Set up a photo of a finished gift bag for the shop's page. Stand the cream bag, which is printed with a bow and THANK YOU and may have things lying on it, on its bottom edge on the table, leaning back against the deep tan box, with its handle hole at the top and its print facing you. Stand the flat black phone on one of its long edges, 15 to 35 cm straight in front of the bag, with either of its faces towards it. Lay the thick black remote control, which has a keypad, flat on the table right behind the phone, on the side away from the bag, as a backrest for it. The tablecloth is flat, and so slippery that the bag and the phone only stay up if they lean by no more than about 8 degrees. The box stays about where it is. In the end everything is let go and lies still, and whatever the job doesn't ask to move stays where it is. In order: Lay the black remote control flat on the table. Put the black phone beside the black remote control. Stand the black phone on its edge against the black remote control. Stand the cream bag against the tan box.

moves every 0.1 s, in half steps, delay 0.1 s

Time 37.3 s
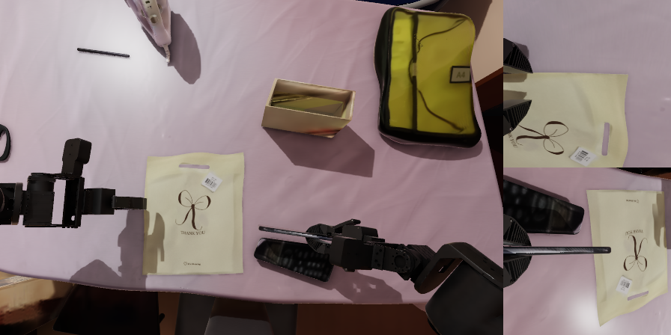C581 R536689244445582514515494599009e628616179 L437705263549587500587451499030e367619204

L494502504
L496502502
hold
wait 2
R500518496
R499534492
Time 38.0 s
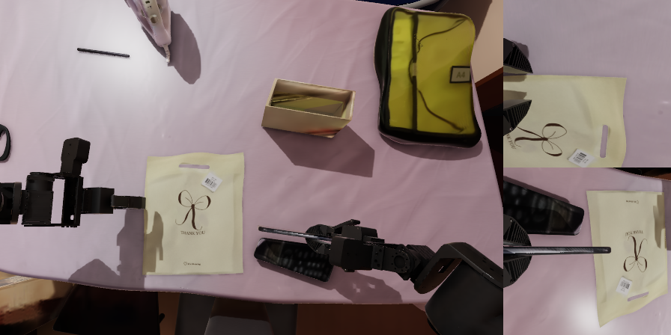C581 R536690244445582514515494599009e628616180 L436705263548588500588452500030e367619204

R499546486
R499546486
R499532486
R499516486
R497506488
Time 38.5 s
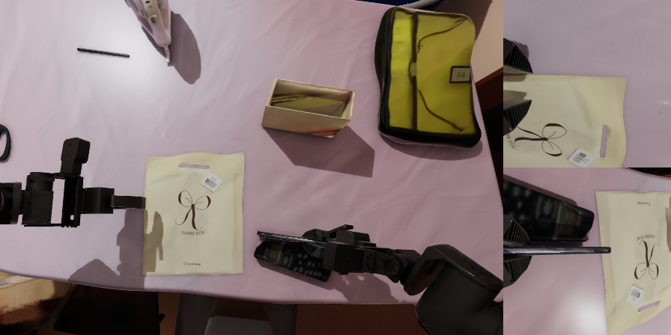C581 R536699241445582514515494599009e628618180 L436706263548588500588452500030e367619204

R497502484
R499504490
R500506494
R500506496
R500504498
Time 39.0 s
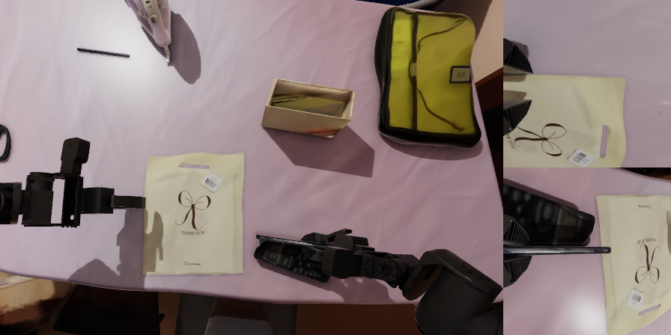C581 R535700239445582514515494599009e628618179 L436706263548588500588452500030e367619204

R502504496
R502504496
R502504496
R502504498
R502504498
R502504496
R502502498500502500514
R500502500
R500500500498500500519
R500498502500500500513
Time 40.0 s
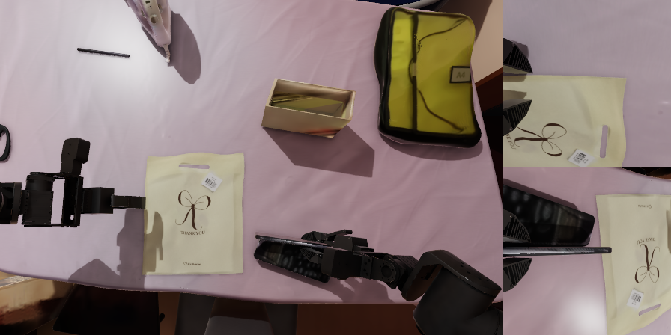C581 R535700239444582514515494599019e628618178 L436706263548588500588452500030e367619204

R502498504500500500507
R502498504
R502498504
R500498504
R500498504
R504480502
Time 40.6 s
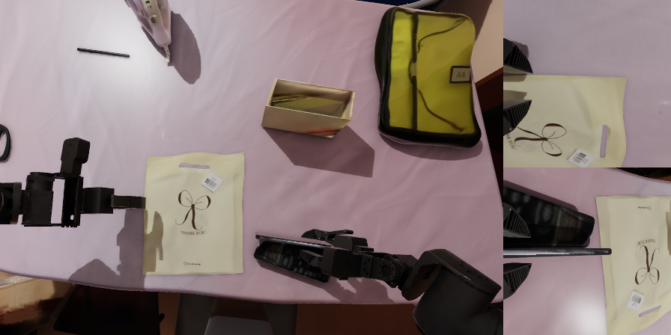C581 R535700239444582513515494599028e628618178 L436706263548588500588452500030e367619204

R508462499
R510436499
R512420497
R491436515490518501500
R470462528478536499500
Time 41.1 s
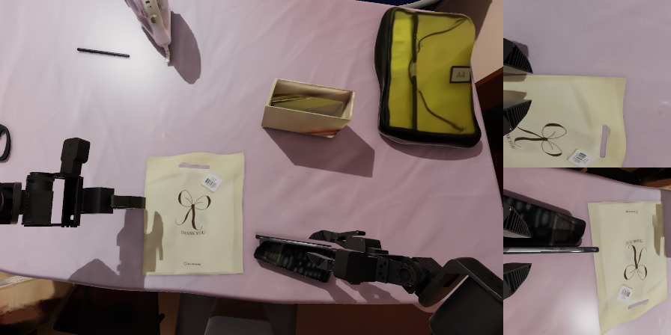C581 R536687239444582513519497598028e628616176 L436706263548588500588452500030e367619204

R454484541470546498500
R445496548464552498500
R439504550458558499500e452494631
R437506550454560499500e447506618
R435508548454560501500e446510598
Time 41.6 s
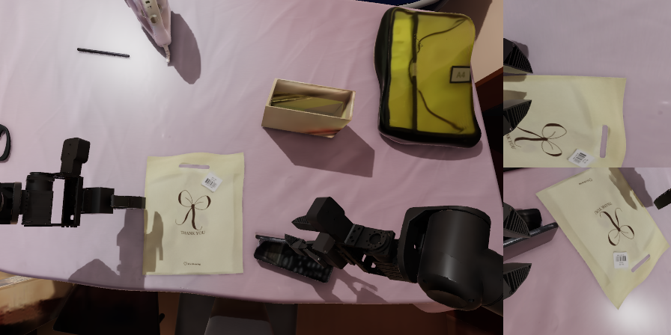C581 R523684248449586511558525577028e621610203 L436706263548588500588452500030e367619204

R437508550458558501500
R441512544458556501500
R441512542458556501500
R442534540460554501500
R442556538462550500500
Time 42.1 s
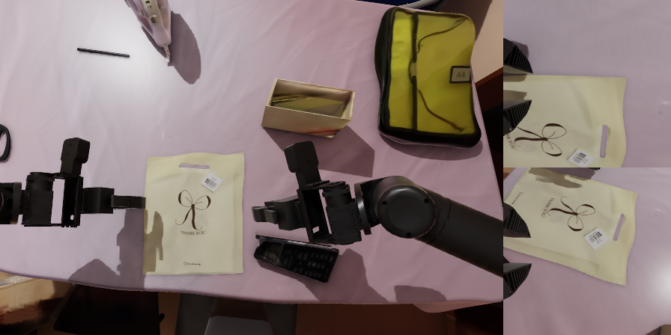C581 R507685260451587503585547522028e609612222 L436706263548588500588452500030e367619204

R465584518476530500500
R484598505492510499500e479572513
R496580494e490566503
R494552492
R496522498
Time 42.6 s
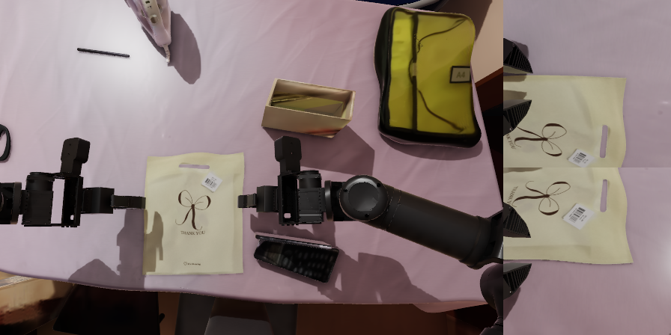C581 R500704264452588500588548500028e601624228 L436706263548588500588452500030e367619204

R498510498
R500504498
R500504498
R500502496
R500502496
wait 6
R496516500 L502514502
R492530501 L506530502
R492534501 L506534500
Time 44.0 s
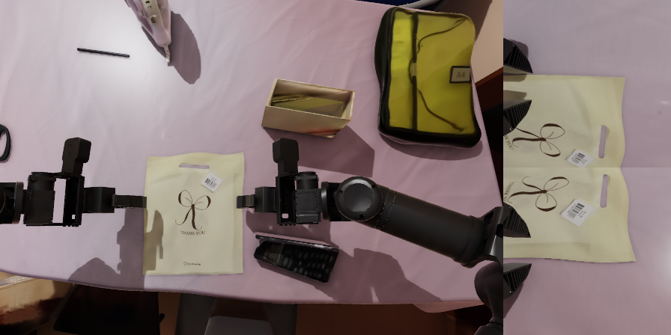C581 R499707264451587500587549500028e600626228 L437707264549587500587451500030e368618205

R494530502 L504530498
R496520502 L500522500
R500512502 L500514498
R500506504 L500506500
R502506502 L498506498
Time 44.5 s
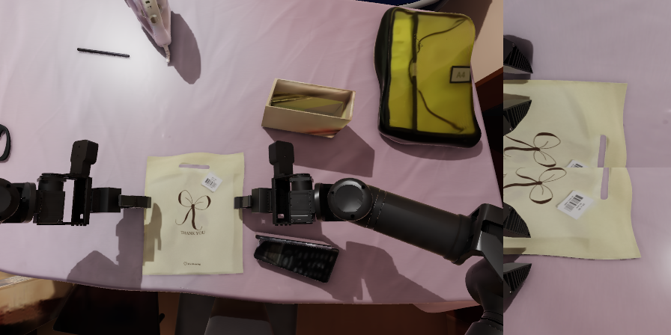C581 R498712264451587500587549500028e599628229 L438712264549587500587451500030e369618208

R504506502 L498504498
R504506500 L496504498
R504506500 L496506498
R504506500 L496506498
R504506500 L496504498
R504506500 L496504496
R500506500 L500504498
R494504500 L506504498
R492504501 L508504498
R494504500 L508504494
R496504500 L509504491
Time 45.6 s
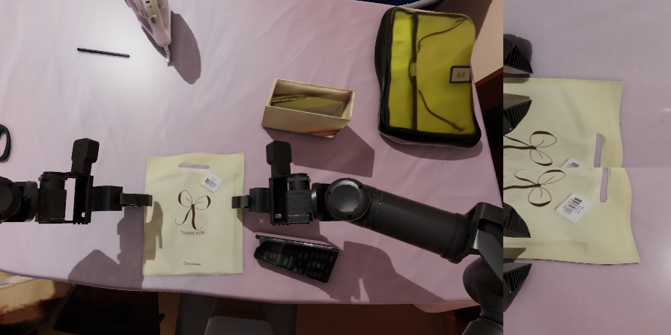C581 R496712264451587500587549500028e598629230 L438712265549587501587451501030e369618208

R496504500 L511504489
R498504500 L509502487
R498502500 L509502487
R498494500 L509494487
R500486500 L509486487
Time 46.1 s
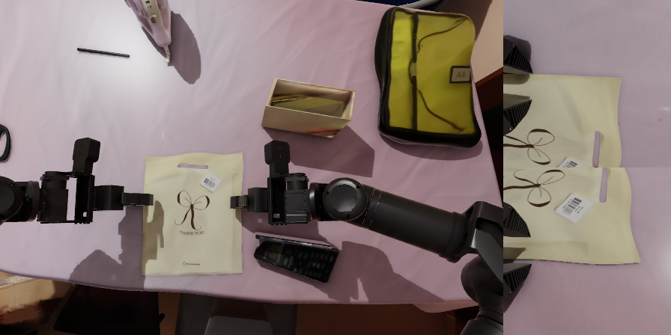C581 R496712264452587500587548500029e597629230 L439712265548588501588452501030e369618209

R498474500 L509474489
R498466504 L508466496
R498476504e506504496 L508476498
R500490502e504508496 L510488495
R498498498 L507496492
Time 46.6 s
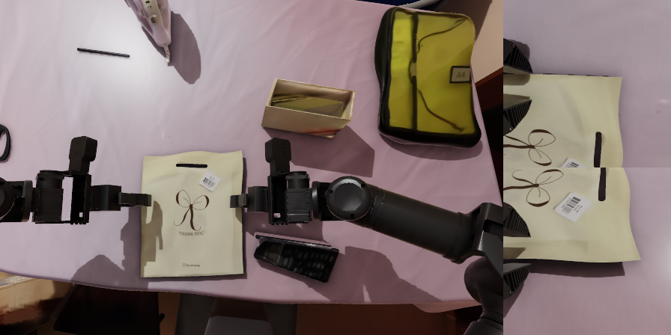C581 R496708264452588500588548499029e598628230 L439708265548588501588452501030e368618207

L508496494
L508496494
L508496494
L508496494
L508496496
L506498498
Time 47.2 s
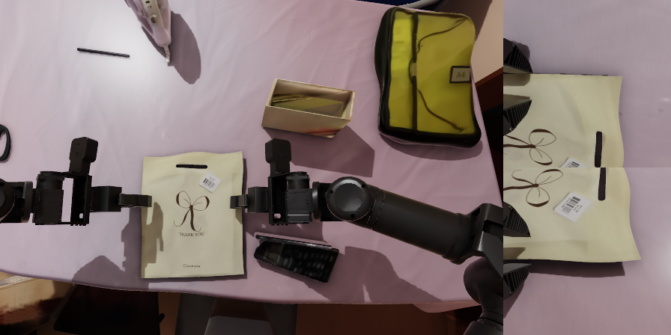C581 R496708264452588500588548499029e598628230 L439708264548588500588452501030e368618206

L506498498
R498488502506500502500 L506488498506502498500
R498478502512500501500 L506476500512502499500
R496460506524500500500 L504460504522500499500
R495448508532500502500 L506448508532500498500
R493432510540498501500 L507434514542500499500
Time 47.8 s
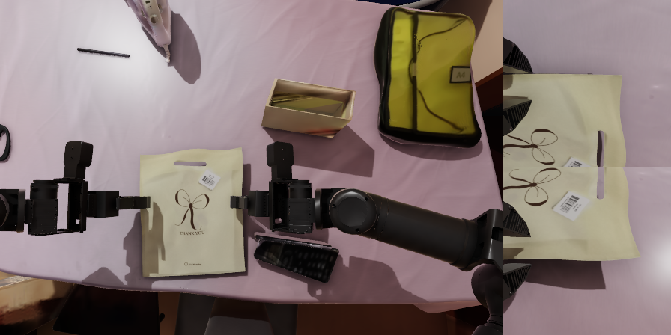C581 R496703265452587511588548505030e601627228 L439702265548587510588453494030e366621198

R493424512546498501500 L507420520548502499500
R493420516550500503500e526506474 L510416525552502499500
R495422516552500503500e522516475 L512418525554504499500
R497428516552502503500 L516422527556504498500
R499434518552502503500 L518426531556504498500
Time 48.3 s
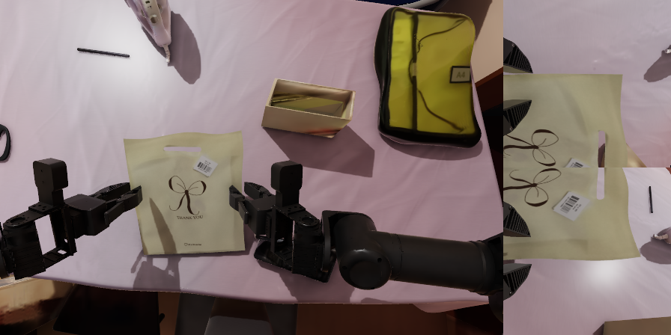C581 R496683272452573549588540525030e608627222 L439684271547575547588461474030e367633176

R509444517550502501500 L526434532554508497500
R515452517548504501500 L534442532552510497500
R529460518548508499500 L548452533550510495500
R541470517548508499500e521540459 L560460534550512495500
R557482516542508497500e529538444 L576474533544514493500
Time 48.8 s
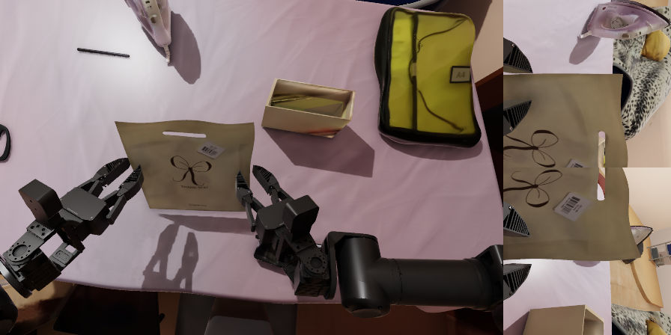C581 R501668279456540580590524537030e612631215 L445668282550543575586480453030e373646165

R567490518536510498500 L588484529538514494500
R573492519530508498500 L592496526528512494500e509540556
R573500513524506498500 L594504524520512495500e514546567
R577500513518506499500 L596502524518510495500
R575502513514504499500 L596504522514508495500
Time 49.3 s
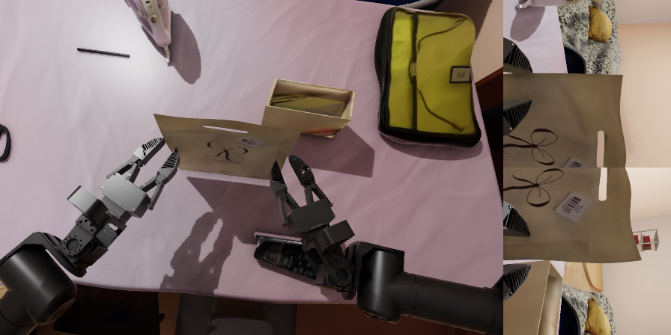C581 R521665284464515592593510534030e620635201 L465663291558517580582494443031e376656175

R577498515512502497500 L596506522510508495500
R577500515510500497500e522488440 L596506522508508498500
R577500517508500499500e519490445 L596508522506506498500
R577500521506500500500 L596508522502506498500
R576500525 L594510524
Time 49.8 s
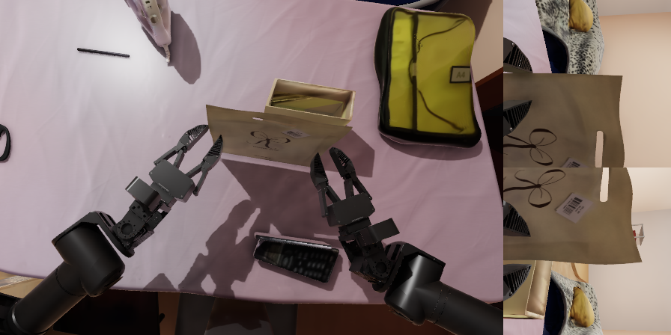C581 R543665289467508594594506532031e625631186 L487663298561508579579498439031e388670191

R574500529 L592510526e581550551
R566500534 L584512531e581544545
R558502536 L576516533
R542506537 L560522534
R530508538 L548526533
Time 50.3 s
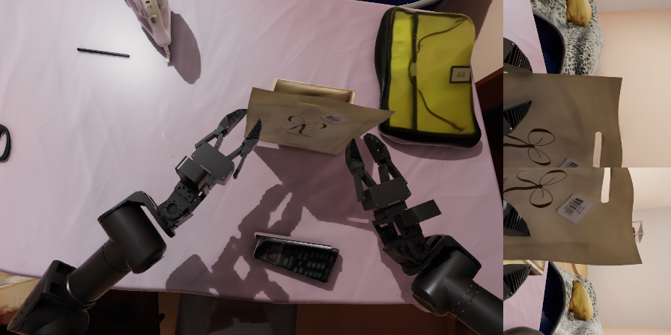C581 R561667297468507594595506532031e627628181 L505664306561507579579498439031e406681203

R512508531 L530524526
R504506524 L521522519
R497504516 L515522513
R495502512 L513520509
R490498507 L510516503
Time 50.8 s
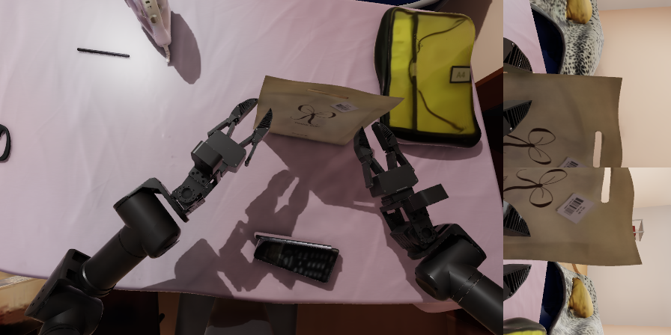C581 R566670303468507594595505532031e626629184 L510667313561507579579498438031e411682208

R490498501 L508516498
R490498499 L508516496
R490498499 L508516496
R490498499 L508514496
R490498499 L508514496
R490498499 L508516496
R490498499 L508516496
R494498498 L504516496
R500500498 L500516496
R502500498 L496518498
R506502498 L494516500
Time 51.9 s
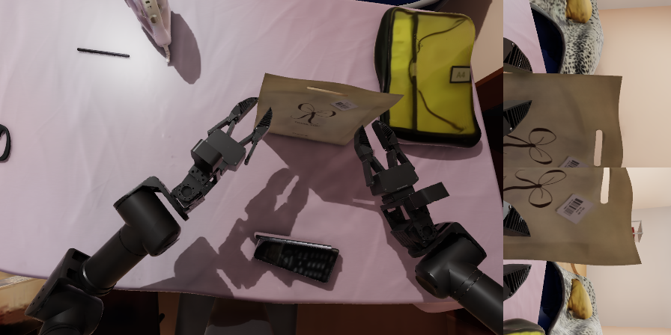C581 R566670304467507594594505533031e626629184 L510667313562507578578498438031e411682208

R510504493 L488514501
R513504491 L484514499
R523502477 L471510488
R530500462 L460504474
R546496441500502500520 L437494460502500500520
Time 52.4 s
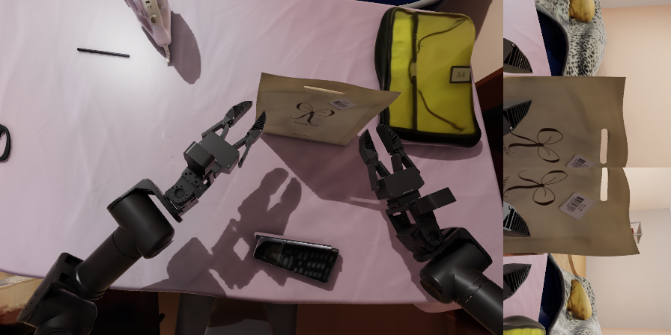C581 R569669300466506594594505533030e627627180 L506669311562508578578497437030e407680204

R562490428500502500520 L419486451502500500520
R566484432498502500515 L415482457500498502515
R562480440498500500506 L422480465500498502506e442470442
R546482459 L440482476e463478452
R534490472 L459490483
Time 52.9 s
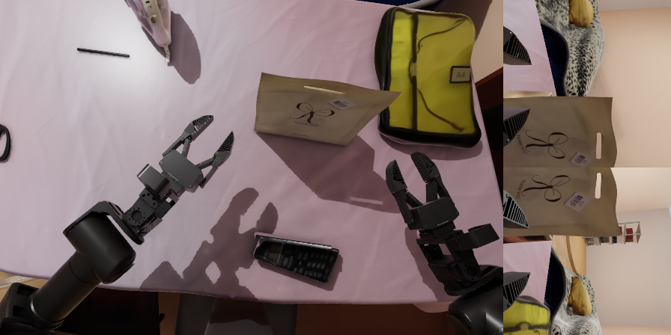C581 R583665285466506594594505533048e629619165 L488665301562508578578498438049e392674192

R515496485 L479496491
R508500496 L494500496
hold
hold
hold
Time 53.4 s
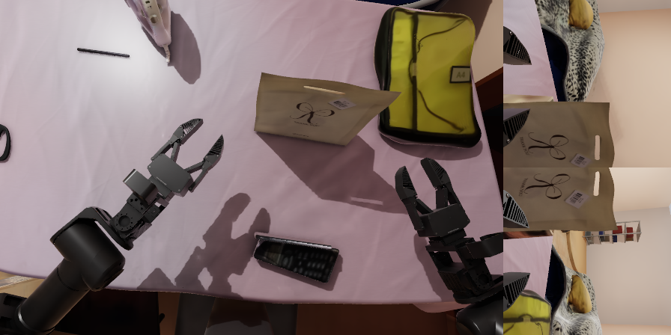C581 R586664282466507594594505533049e628616161 L484664300562508578578498438050e389672189

hold
hold
hold
hold
hold
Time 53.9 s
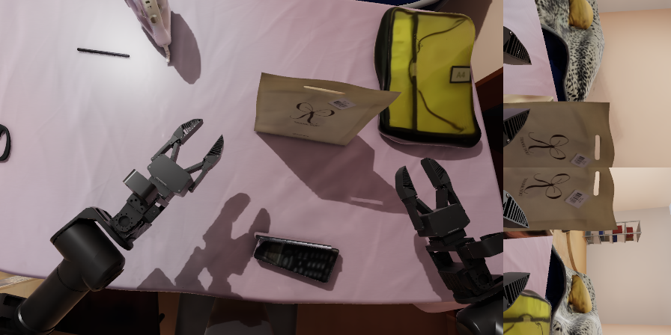C581 R586664282467507594594505533049e628616161 L484664299562508578578498438050e389672189

hold
hold
hold
hold
hold
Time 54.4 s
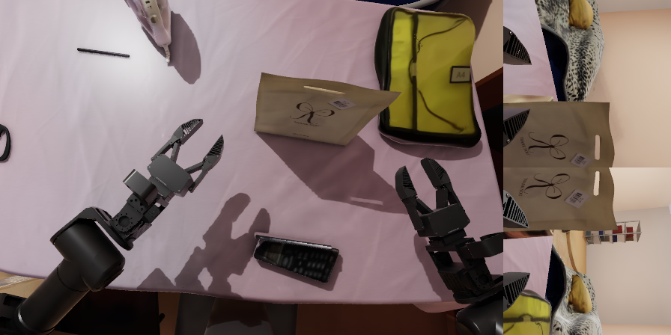C581 R586664282467507594594506533049e628616161 L484664299562508578578498438050e389672189

done
